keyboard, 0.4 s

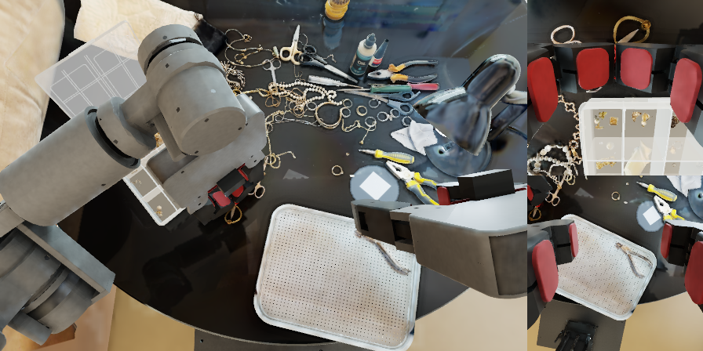R 218 507 115, -7 95 30, 98 1 19, 106. L -45 753 180, 7 99 -8, -80 1 -60, 1. Camera 753, 3 95 30, 100 -3 0

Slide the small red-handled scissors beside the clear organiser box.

L> d1 f2 w1 x1
